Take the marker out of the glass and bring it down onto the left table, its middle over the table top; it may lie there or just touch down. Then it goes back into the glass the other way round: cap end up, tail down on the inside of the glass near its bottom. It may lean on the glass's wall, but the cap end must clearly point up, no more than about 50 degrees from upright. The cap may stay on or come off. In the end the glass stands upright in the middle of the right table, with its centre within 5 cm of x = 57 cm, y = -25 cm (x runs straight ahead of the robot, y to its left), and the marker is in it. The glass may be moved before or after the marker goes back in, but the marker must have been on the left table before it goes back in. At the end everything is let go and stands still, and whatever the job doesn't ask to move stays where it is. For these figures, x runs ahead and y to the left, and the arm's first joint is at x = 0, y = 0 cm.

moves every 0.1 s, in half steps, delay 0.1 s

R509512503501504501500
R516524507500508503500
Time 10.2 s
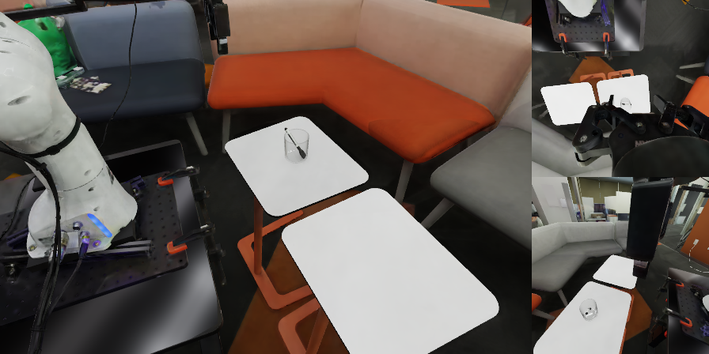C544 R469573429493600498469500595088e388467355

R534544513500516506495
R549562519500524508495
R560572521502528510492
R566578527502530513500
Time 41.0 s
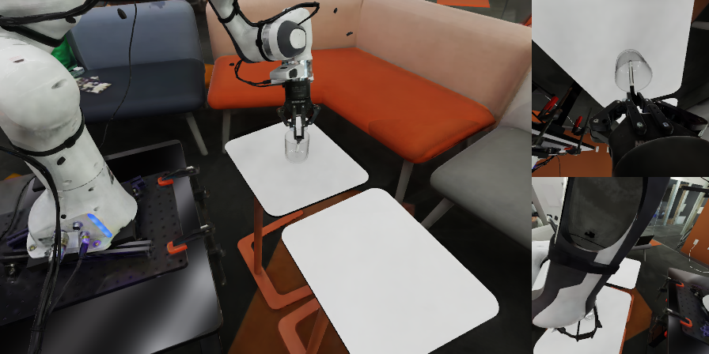C544 R518648441501592461600501503018e450507410

R499512516506504500490
R499512513
R499510510
R500506506
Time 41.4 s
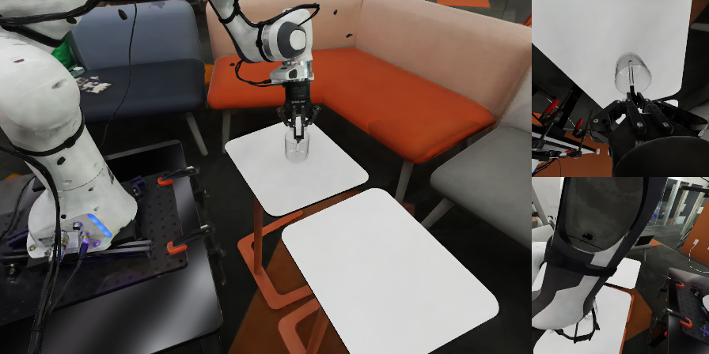C544 R518649443500593463600500502018e450508410

hold
hold
hold
hold
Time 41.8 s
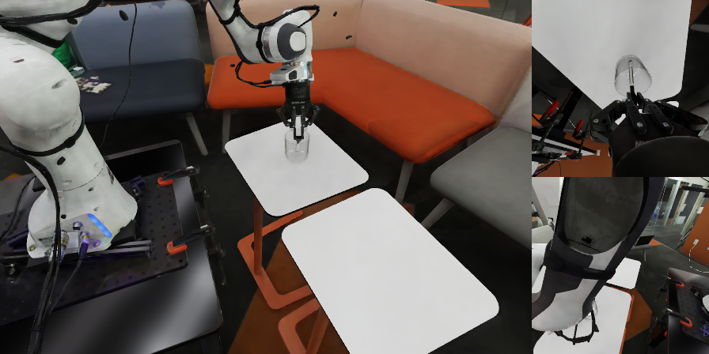C544 R518650444500593464600500501018e450509411

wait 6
R500498497500500500517
R500498497500500500517
R500498497500500500517
R500498497500500500509
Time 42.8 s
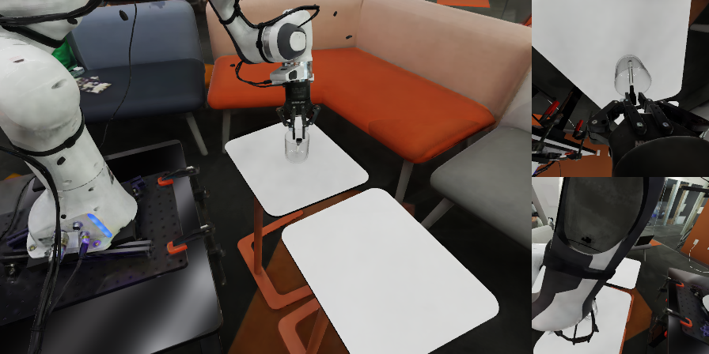C544 R518650444500593464600500501030e450509411

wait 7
R499484504503498500500
R497472511
R506458520516498501500
R512448528527498501500
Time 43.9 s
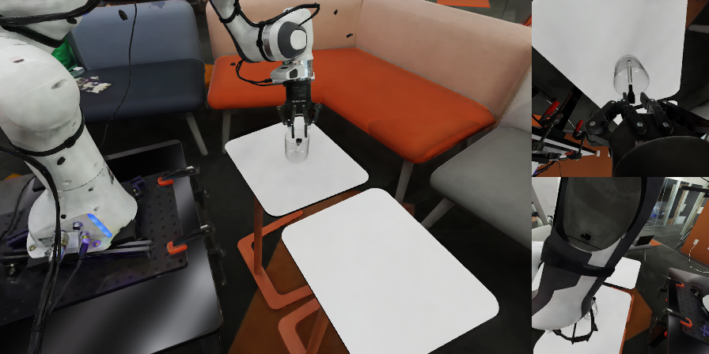C544 R519649444501594465600500501035e450508410

R525462526541498503500
R534480519548498505500
R536514509548498505500
R531538505543496505500
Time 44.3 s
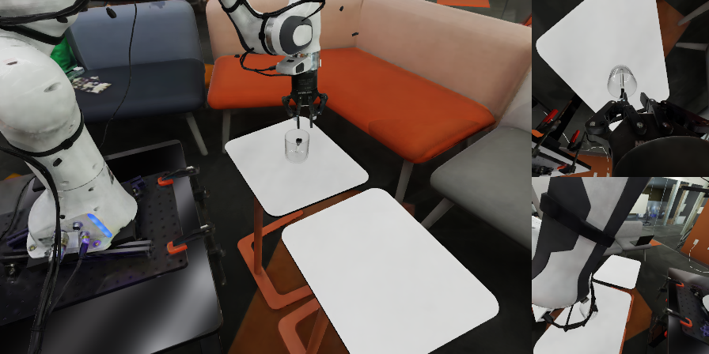C544 R524644449501599483600499500035e452503404

R514540505530496504500
R502544510517496502500
R495546514510496501500
R492546517506496503500
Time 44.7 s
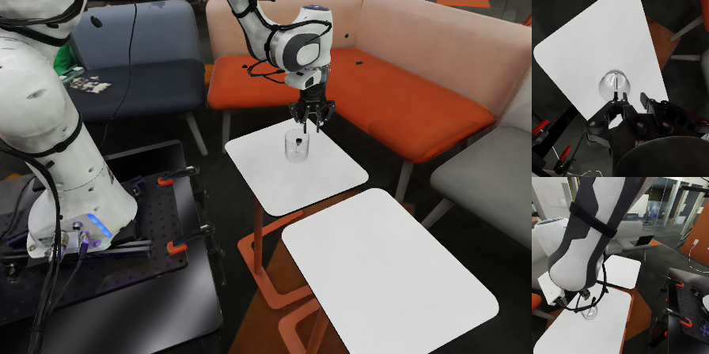C544 R528648448501600498600499500035e457504398

R495546514504496501500
R499542510
R503532508
R503530508
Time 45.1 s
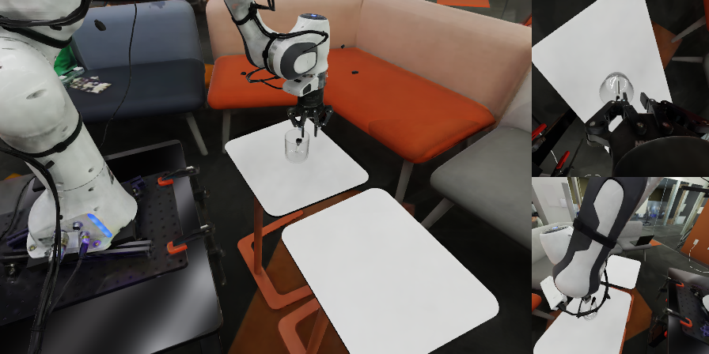C544 R527652449500600499600500500035e458506399

R504528510
R504530510
R506532511
R507528510
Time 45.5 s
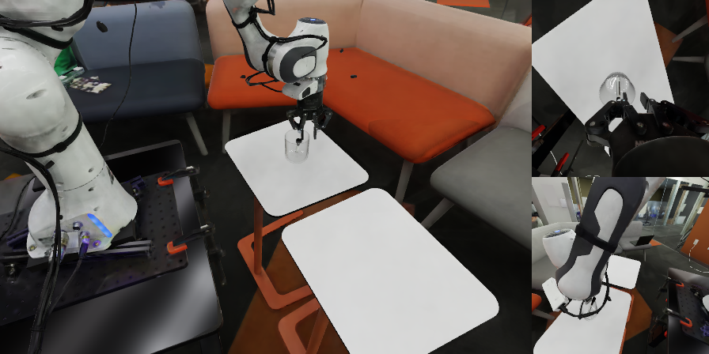C544 R526654448501600499600499500035e459507400

R509524511
R509520511
R507516510
R507516510
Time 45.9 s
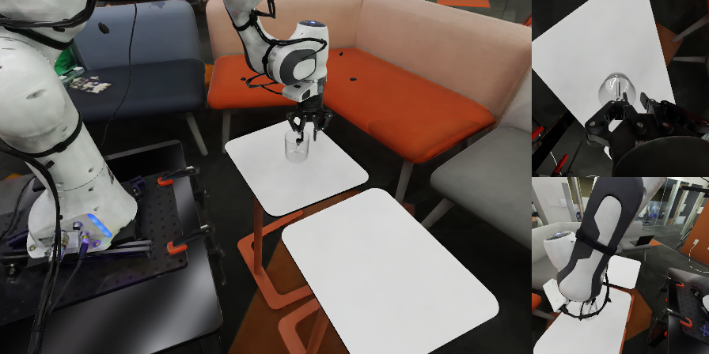C544 R526656448501600499600499500035e460508400

R507516510
R506514508
R504512507
R502506504
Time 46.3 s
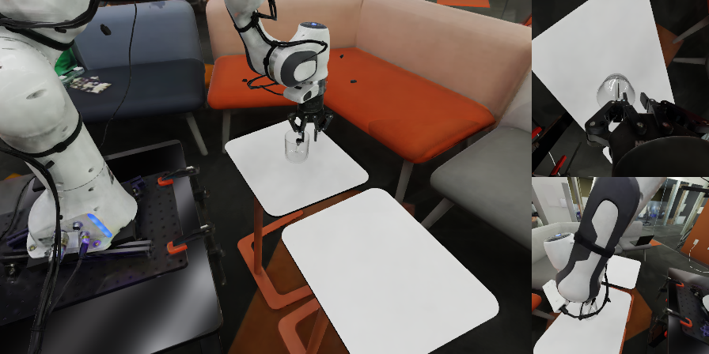C544 R527657449500600499600500501035e460510401

hold
hold
R499496499
R499496499
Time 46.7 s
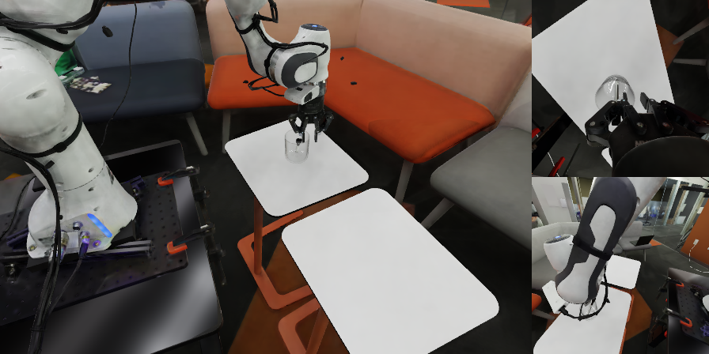C544 R527658450500600500600500502035e461511401

R499496499
R499496499
R497496500
R497496500
R499496499
R499496499
R497496497
R497496497499500501466
R497496497499500501466
R497496497499500501468
R497498497499500501478
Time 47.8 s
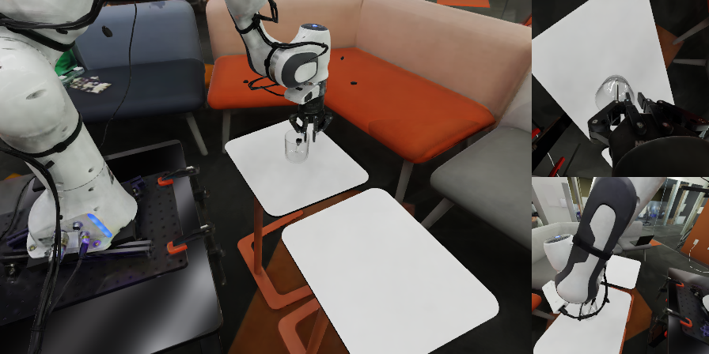C544 R527658450500600500600500502018e461511401

R497498497499500501487
R497500497499500501495
R497500497
R497502497
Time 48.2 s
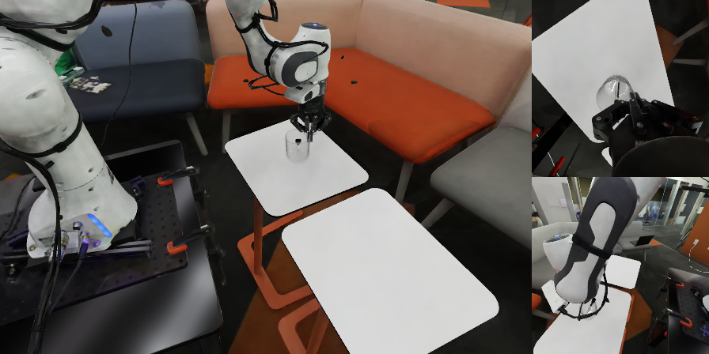C544 R527657450500600500600500502005e460510401

R497502497
R497502497
R497502497
hold
R498492496
R500480494
R501460493
R504442490
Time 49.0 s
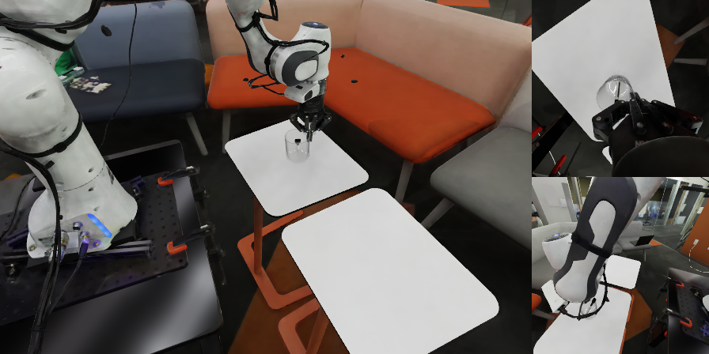C544 R527657450499600499600501502004e460510400

R504438490
R504440490
R500456492
R500472494
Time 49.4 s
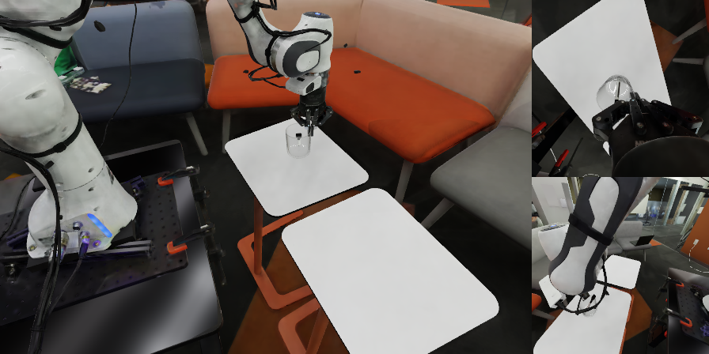C544 R528650449499600499600501502004e459506399

R498484496
R500490497
R501490499
R504490498
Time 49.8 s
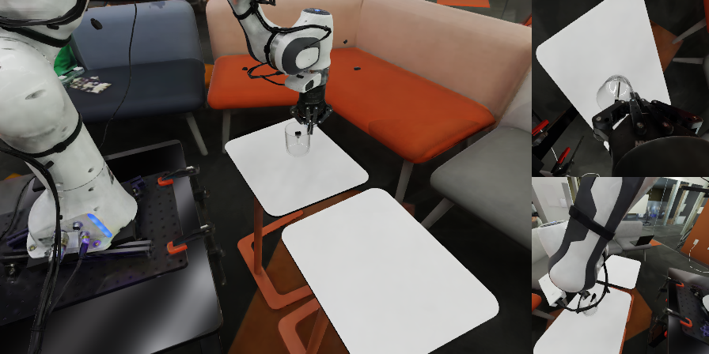C544 R527649448499600499600501502004e458504398

R506490500
R504492498
R503494500
hold
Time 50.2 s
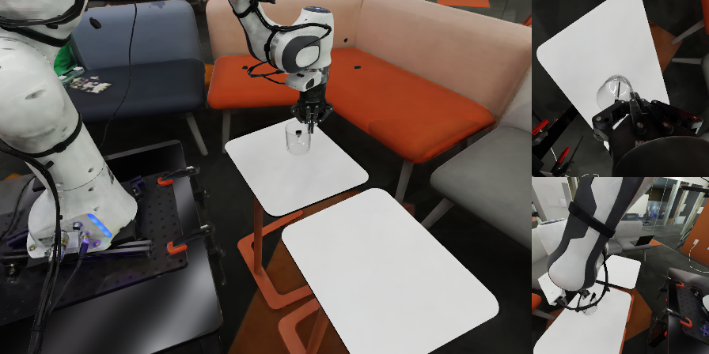C544 R528647448499600499600501502004e458504398

hold
hold
hold
hold
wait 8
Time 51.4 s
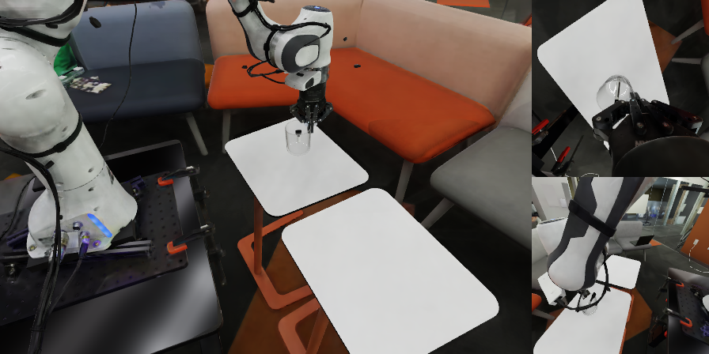C544 R528647448499600499600501502004e457503398

R507502487501502499497
R512502473501506499497
R519502446500510500497
R524500426500514500497
R528496413501516501497
R528494407501516501497
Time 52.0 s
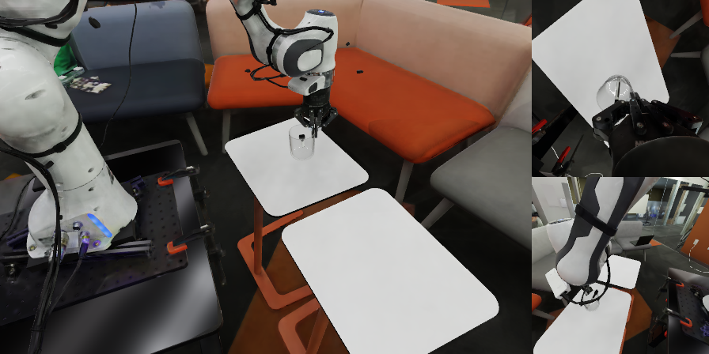C544 R531648441500600499600500496004e458503397

R526490406501516501497
R525490407503516500497
R522490410503516500497
R522490410504516501497
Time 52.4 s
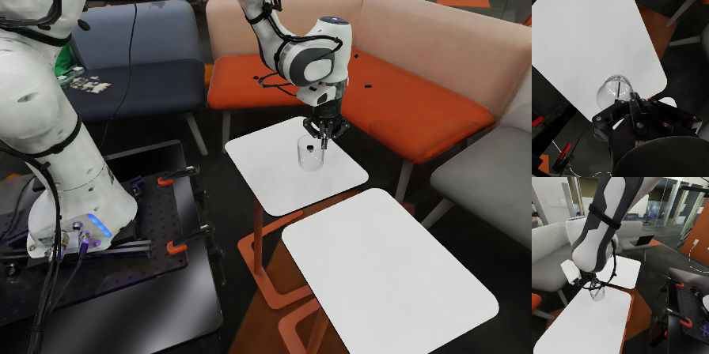C544 R536648427500600499599500488004e460502392

R522490410503516503497
R522490410501516501497
R523490412501518501497
R522492413503518500497
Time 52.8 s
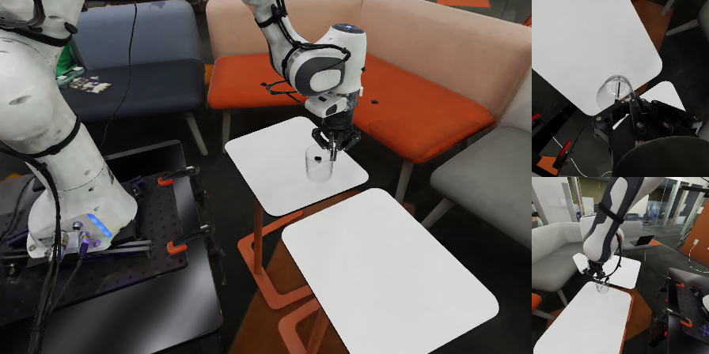C544 R541648413500600499598500479004e462501387

R522492413503516500497
R523492412503516500497
R523492412501516501497
R525492413501516501497
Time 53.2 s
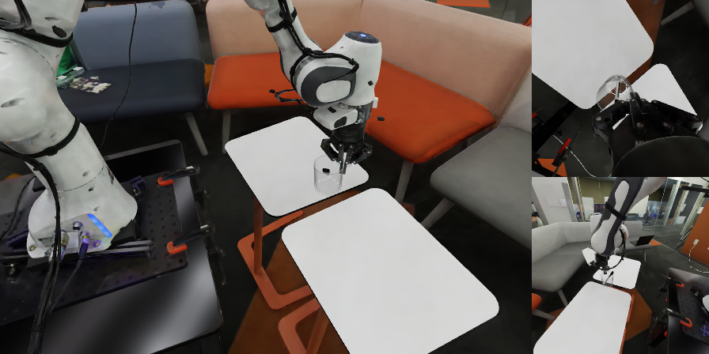C544 R545647399500600499595499470004e464500382

R526492415503516503497
R526494415503516503497
R529494414503518503497
R531494416503518503497
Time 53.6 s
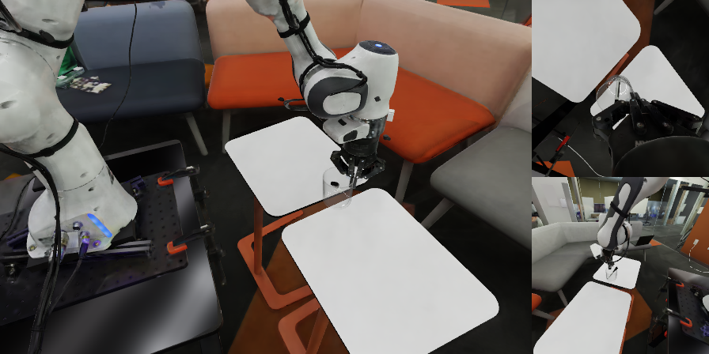C544 R549647385501600499592499461004e466500377

R532496417503516503497
R532498417503516503497
R532500417502516504497
R533504416503516506497
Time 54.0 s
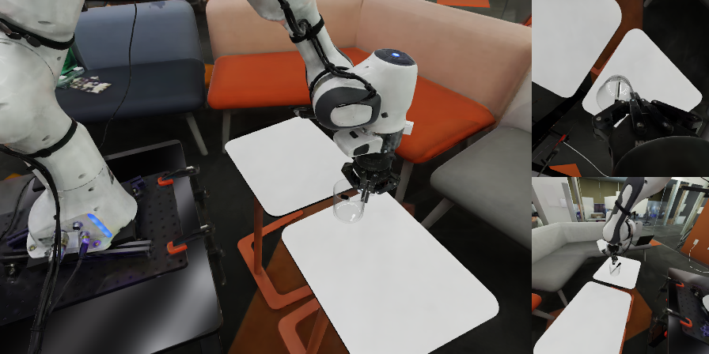C544 R553645372502600499588498453004e467500372

R535506414503516506497
R538510414503516506497
R538512414503516506497
R538514414503516506497
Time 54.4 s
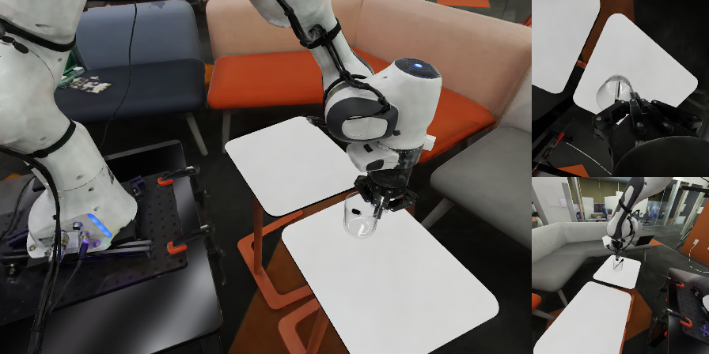C544 R558644358502600499584498445004e469501367

R538524417503516506497
R535530426503514506497
R530532443503510506497
R523540461503504506497
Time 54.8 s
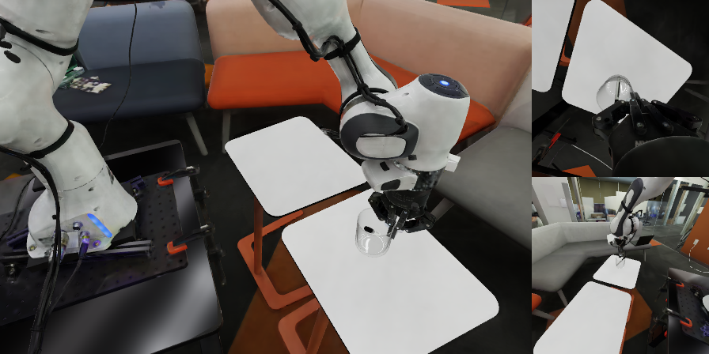C544 R562645346502600499579498438004e472505363

R518546476
R515548484
R514546488
R512540490
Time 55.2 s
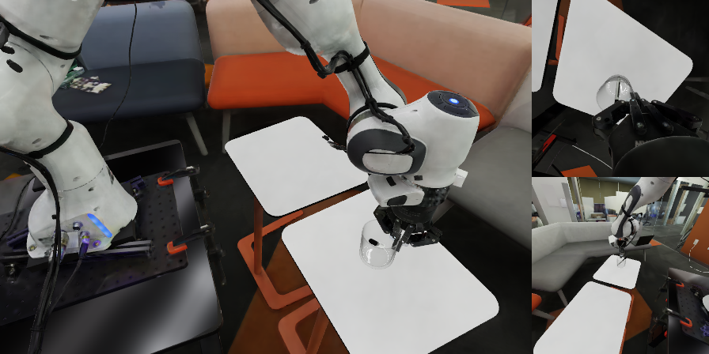C544 R563649341501600499578498437004e474509361

R513532493
R511528494
R511528497
R510530498
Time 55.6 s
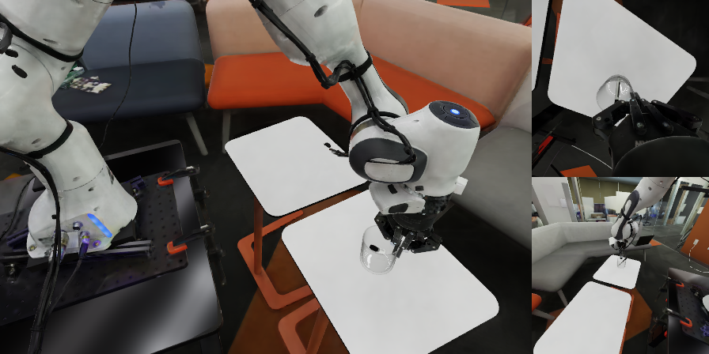C544 R564653340501600499578499437004e476512361

R508532500
R507528501
R507522501
R509518503
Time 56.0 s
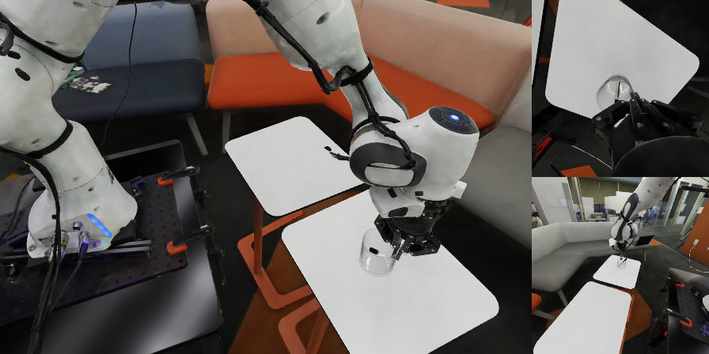C544 R564655340500600498578499438004e477513360

R510514501
R509514503
R507514501
R506514500
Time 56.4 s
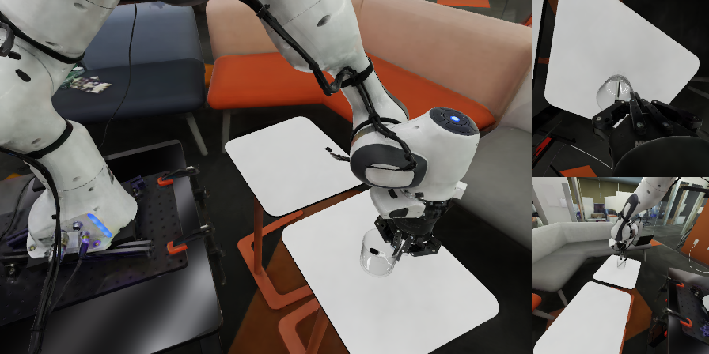C544 R565655340500600499578499438004e477514360

R503510500
R501506501
hold
R499500504
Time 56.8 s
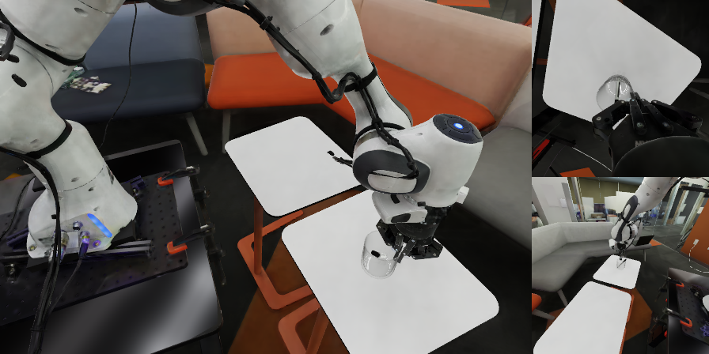C544 R565657339500600500578500437004e478516359

R497498503
R496498502
R496498499
R496498499
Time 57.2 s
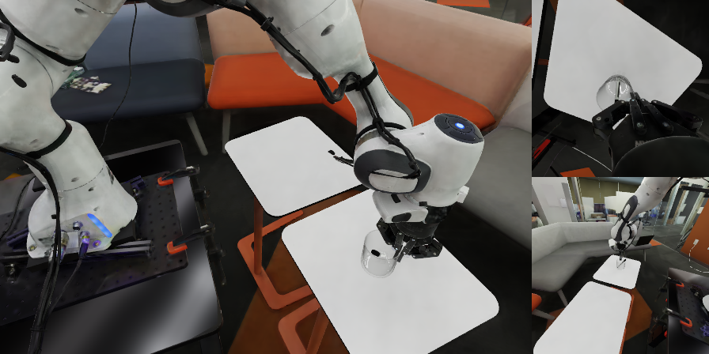C544 R566657340500600501578501438004e478516358

R496498499
R496498499
R496498499
R496498499497502500531
R496498499497502500531
R496498499497502500528
R496498499497502500519
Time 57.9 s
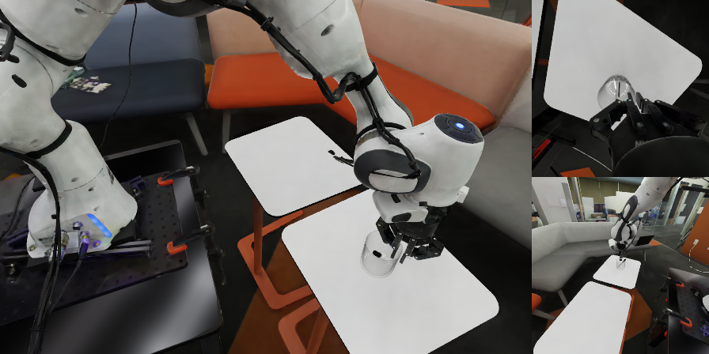C544 R566657340500600501578501438024e478516359

R496498499497502500510
R497498497
R497498497
hold
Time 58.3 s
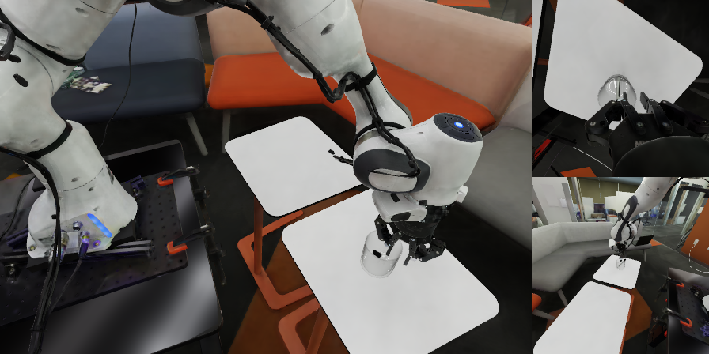C544 R565657340499600500578501437034e478516359

hold
hold
hold
hold
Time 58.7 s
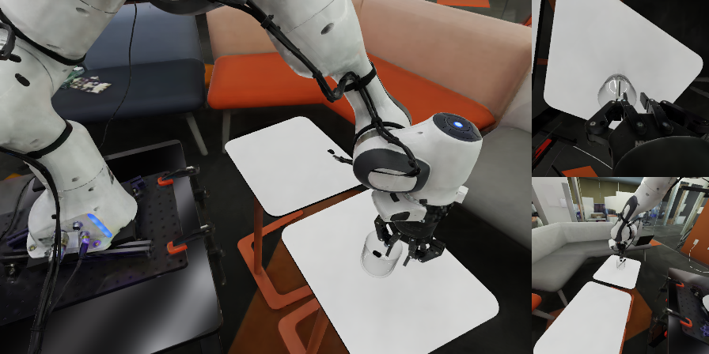C544 R565657340499600500578500437034e478516359

hold
R501486501
R501472501
R501446501
R499426501
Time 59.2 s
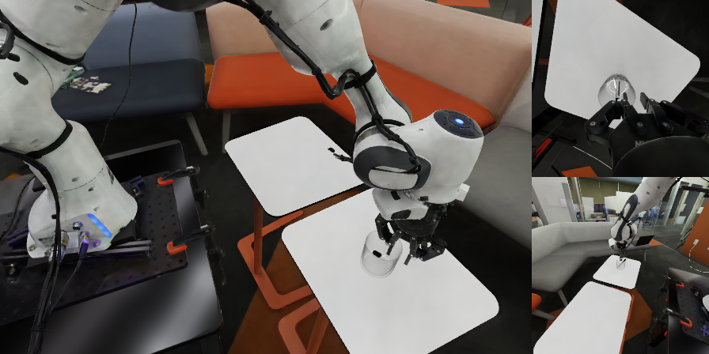C544 R566655340500600499578500437034e477514359

R494410503
R492404503
R489420503
R486438503
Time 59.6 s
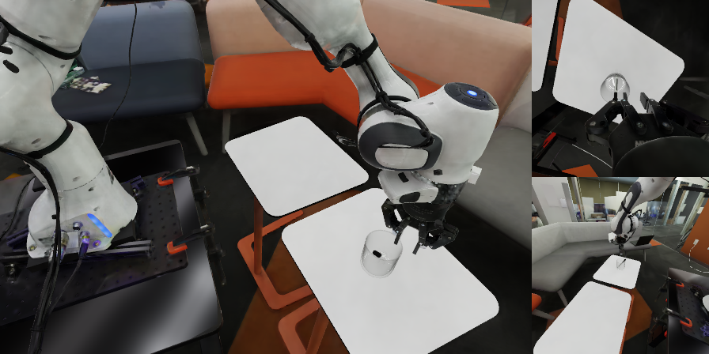C544 R567643339501600499578498437034e474507360

R486466503
R489486503
R492498503
R496504502
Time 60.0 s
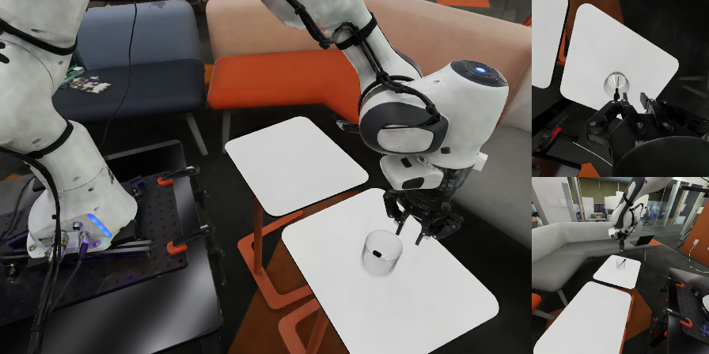C544 R566636340501600500578499437034e471503360

R496502502
hold
hold
hold
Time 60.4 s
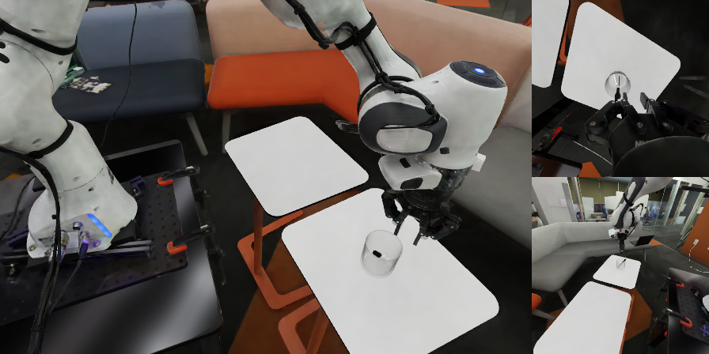C544 R565637340500600500578500437034e471502360

hold
R506500500
R506500500
R506500500
R506500500
R504502498
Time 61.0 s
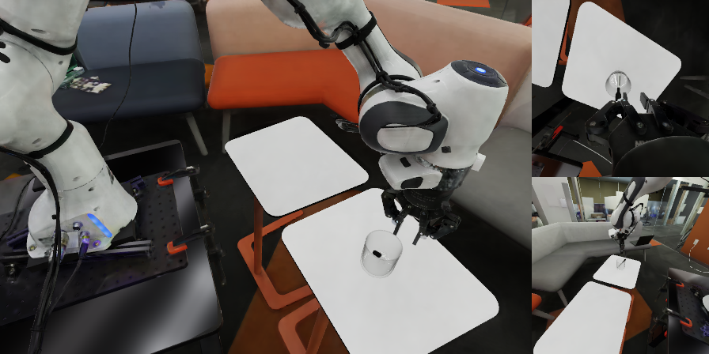C544 R565637340500600500578500437034e471502360

hold
R501504499
R501504499
R501504499
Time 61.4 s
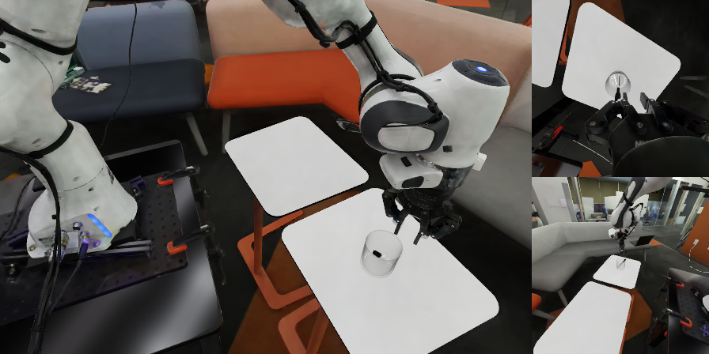C544 R565636340500600500578500437034e471502360

R501504499
R501504499
R501504499
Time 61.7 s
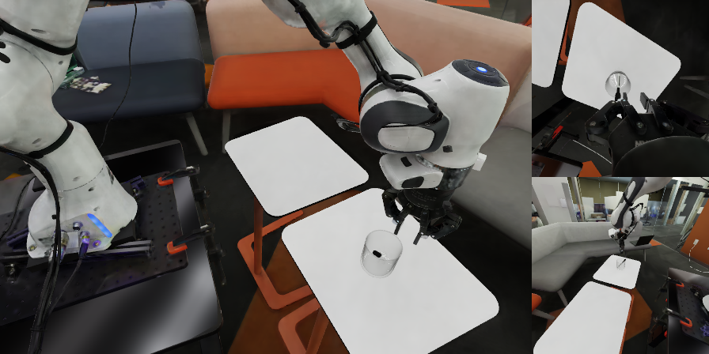C544 R565636340500600500578500437034e471503360

done
